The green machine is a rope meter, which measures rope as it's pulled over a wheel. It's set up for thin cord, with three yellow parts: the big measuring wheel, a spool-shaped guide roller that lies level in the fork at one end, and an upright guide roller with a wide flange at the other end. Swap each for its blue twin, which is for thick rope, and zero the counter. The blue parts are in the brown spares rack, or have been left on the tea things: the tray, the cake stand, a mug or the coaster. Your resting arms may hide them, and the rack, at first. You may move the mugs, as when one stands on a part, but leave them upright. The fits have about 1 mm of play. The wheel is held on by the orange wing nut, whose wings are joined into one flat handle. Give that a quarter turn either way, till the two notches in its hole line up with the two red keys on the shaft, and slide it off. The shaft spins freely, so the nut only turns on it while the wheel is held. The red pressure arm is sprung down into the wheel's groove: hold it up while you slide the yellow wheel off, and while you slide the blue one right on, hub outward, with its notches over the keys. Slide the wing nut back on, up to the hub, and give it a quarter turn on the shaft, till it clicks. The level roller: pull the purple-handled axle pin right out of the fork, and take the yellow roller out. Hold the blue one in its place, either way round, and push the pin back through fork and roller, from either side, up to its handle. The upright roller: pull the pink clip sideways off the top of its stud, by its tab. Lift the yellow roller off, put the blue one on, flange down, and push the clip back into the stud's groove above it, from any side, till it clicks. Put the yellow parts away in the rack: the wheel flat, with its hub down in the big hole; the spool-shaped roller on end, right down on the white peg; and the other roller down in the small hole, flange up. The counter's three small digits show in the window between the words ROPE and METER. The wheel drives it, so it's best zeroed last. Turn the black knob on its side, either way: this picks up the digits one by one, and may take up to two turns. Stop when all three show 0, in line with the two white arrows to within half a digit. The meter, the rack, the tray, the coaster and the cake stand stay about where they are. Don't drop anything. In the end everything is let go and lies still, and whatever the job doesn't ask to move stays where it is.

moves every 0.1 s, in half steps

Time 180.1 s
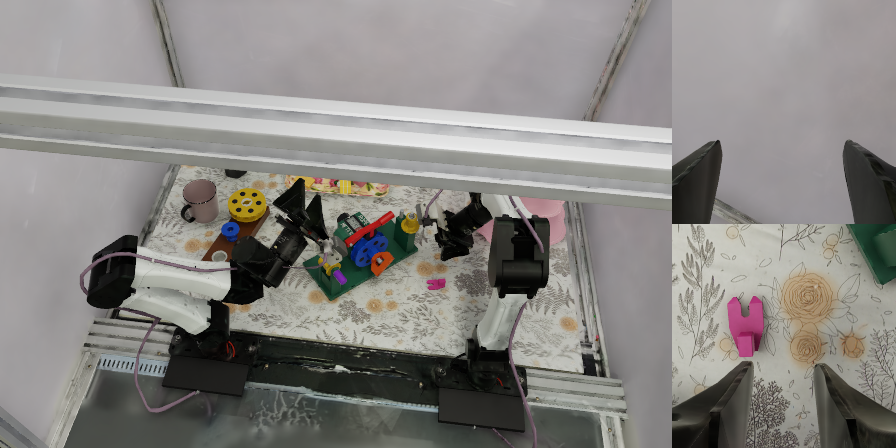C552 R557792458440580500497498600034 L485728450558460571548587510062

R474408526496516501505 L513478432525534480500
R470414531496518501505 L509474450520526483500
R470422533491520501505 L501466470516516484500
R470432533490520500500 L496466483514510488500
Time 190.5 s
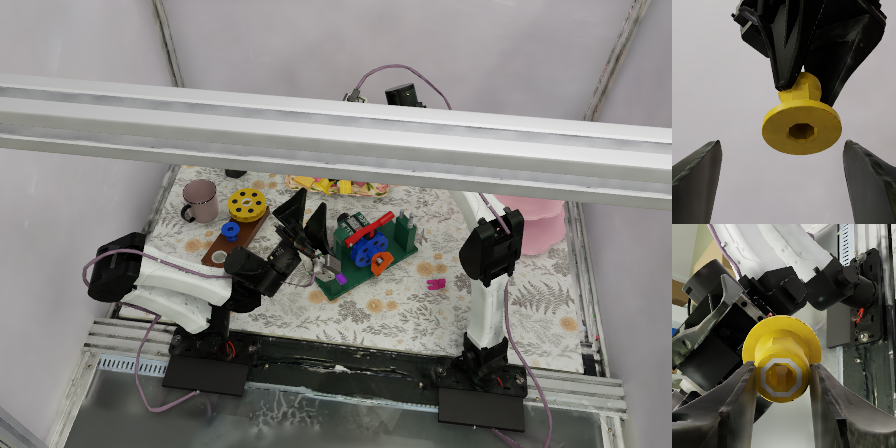C552 R492721454404519481503577563028 L487725443563448558556582512062

R507468485510500508490
R506472488510500508490
R504478492506500505490
R500492497
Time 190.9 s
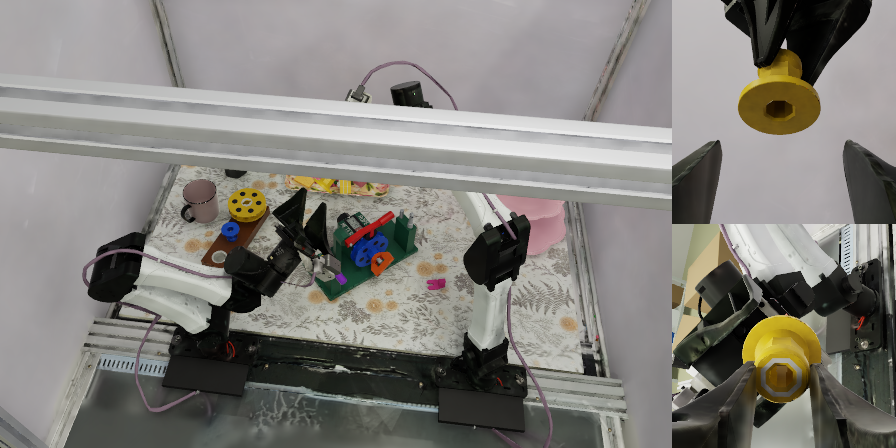C552 R493716452403517482501574567028 L487725443563448558556582512062

R500504503
R497510507
R499510506
R499510506
R499510506
R497510507
R496510505
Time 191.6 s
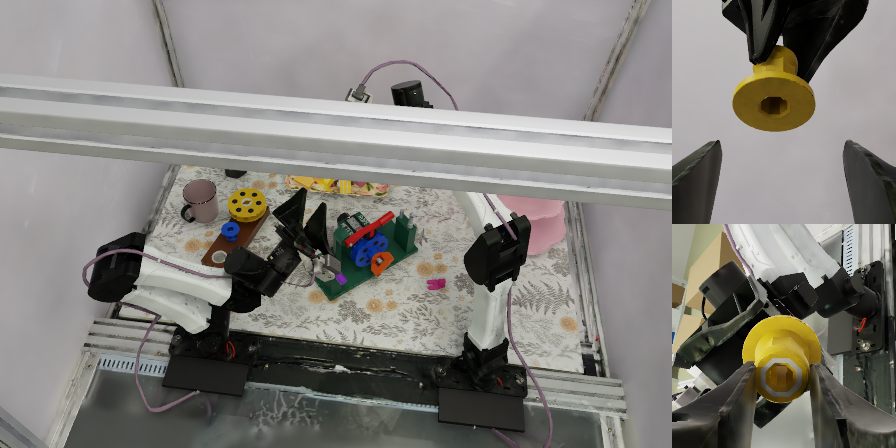C552 R493716452403517482500574567028 L487725443563448558556582512062

R498508504
R498504501
hold
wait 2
L507496510498502501500
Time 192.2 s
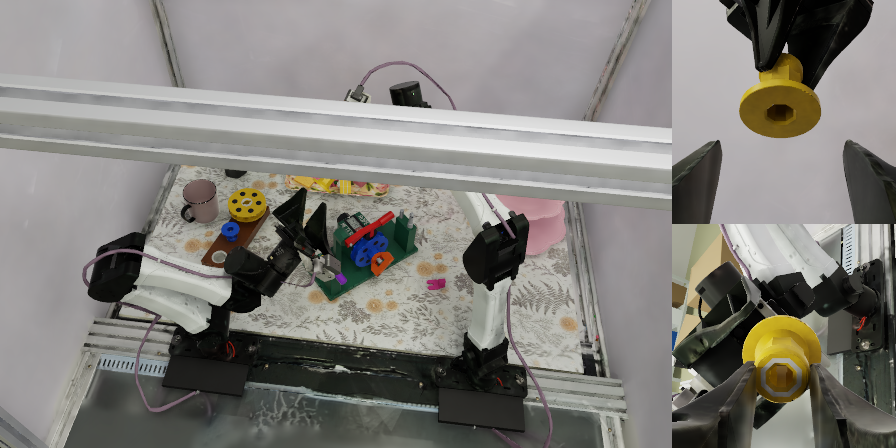C552 R492717452403517482501575566028 L487725443563448558556582512062

L515492518500504503500
L517492517
L521488519500506500500
L527486518500506500500
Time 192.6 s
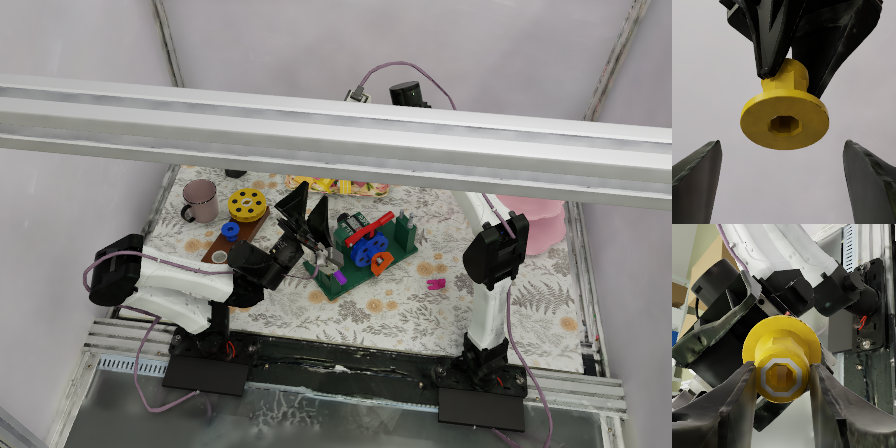C552 R492717452403517482501575566028 L489723446562449559556582513062

L524484520
L518484515
L513490508
L512490506498504497500
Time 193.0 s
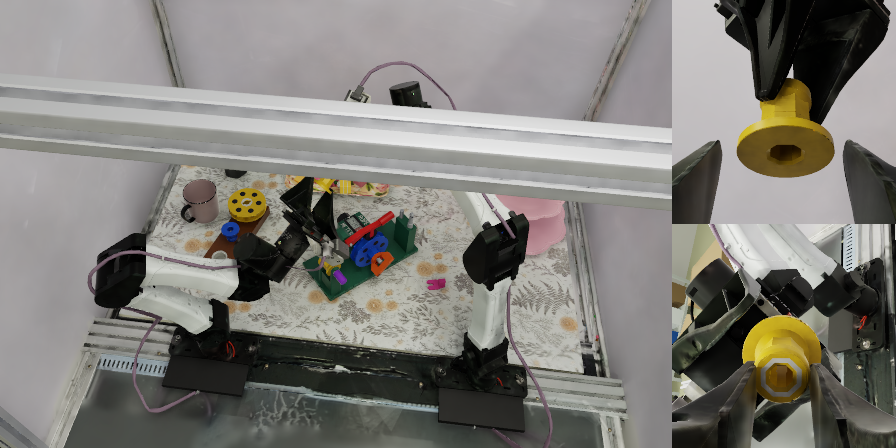C552 R492717452403517482501575566028 L491720449562449559555582513062

L509494506
L507498503
hold
hold
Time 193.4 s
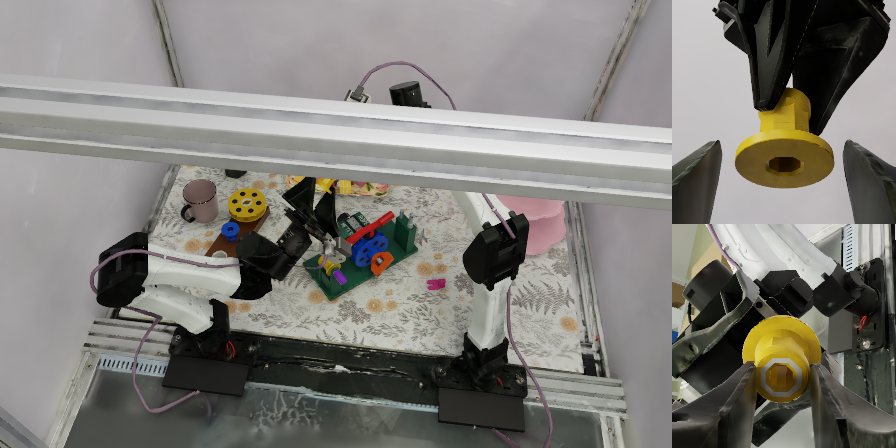C552 R492717452403517482501575566028 L492720449563449559555582513062

hold
hold
hold
hold
L500500500500502500460
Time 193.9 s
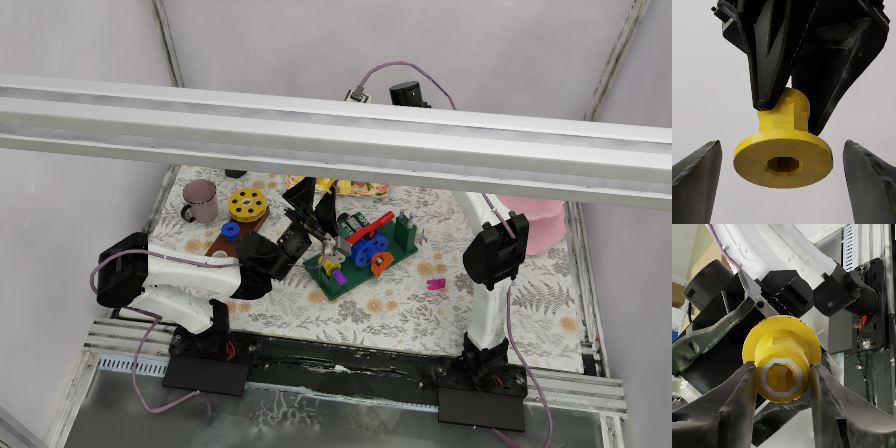C552 R492717452403517482501575566028 L492720449563449559556582512056

L500500500500502500460
L500500500500500500460
L500498500500500500460
L500500500500500500460
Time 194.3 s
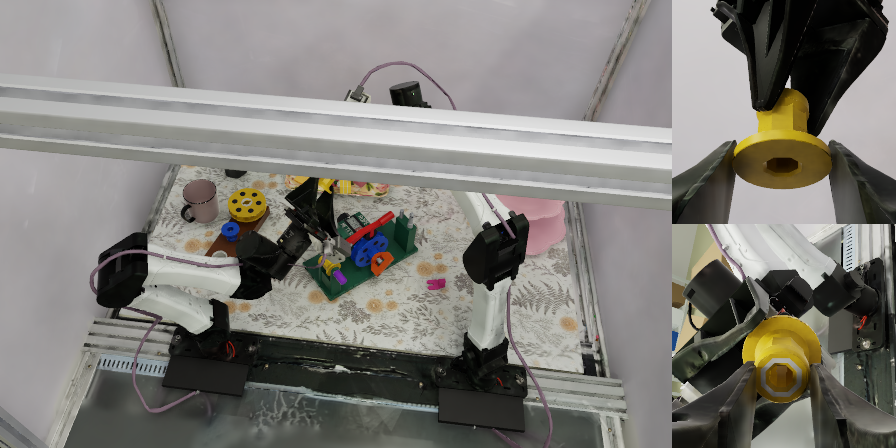C552 R492717452403517482501575566028 L492720449563449559556582511045

L499498498500500500460
hold
hold
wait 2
R502498499501500502517
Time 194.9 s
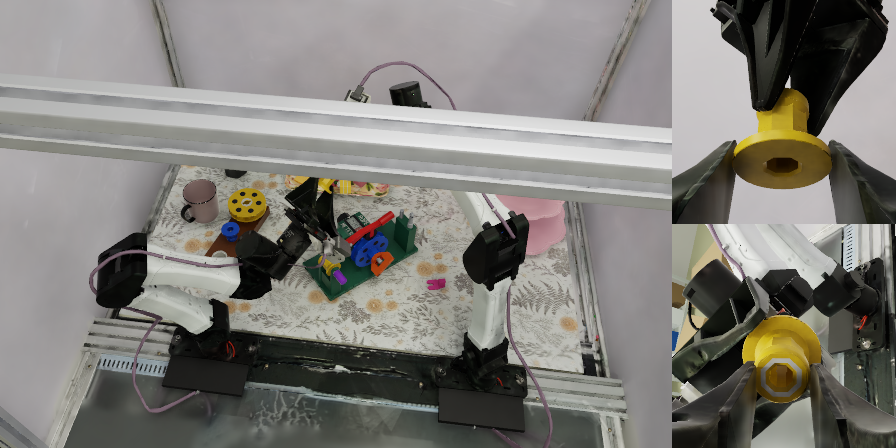C552 R492717452403517482501575566028 L492720449563449559556582511045

R502498499501500502517
R503500500501500502516
R503500500
hold
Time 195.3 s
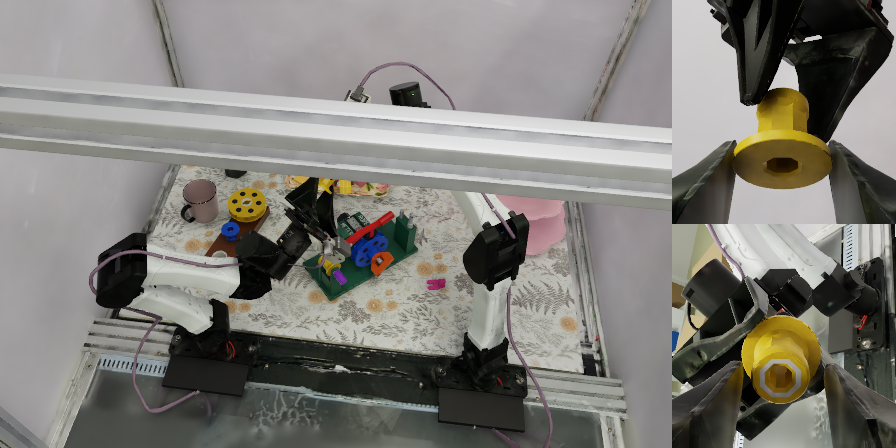C552 R492717452403517482501575566043 L492720449563449559556582511045

hold
R500496497
R529496499500498500500
R560498502499496498500
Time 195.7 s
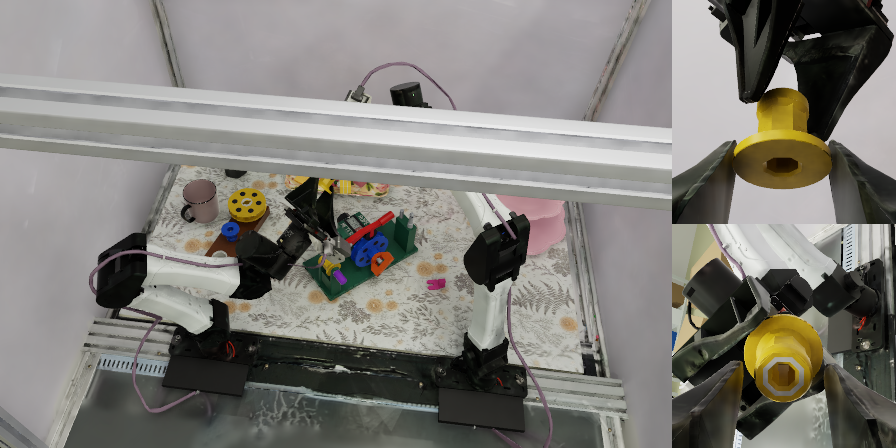C552 R494717452403517482501575566043 L492720449563449559556582511045

R559498500
R569502511502506496500 L494518526490498510490
R566524517501514492500 L490536551479498519490
R549530514497512492500 L492536547479498519490
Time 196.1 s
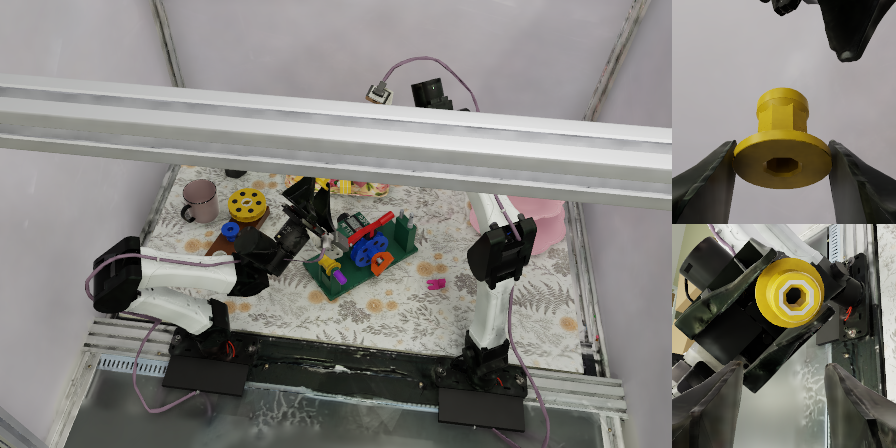C552 R504716455403519487505573568043 L489721454562453563554584510045

R555538513502522489500 L498550550472502527490
R559546510508530484500 L512570548465508534490
R568558513513540481500 L507586556458508542490
R574556526521546478500 L495592559454504542490
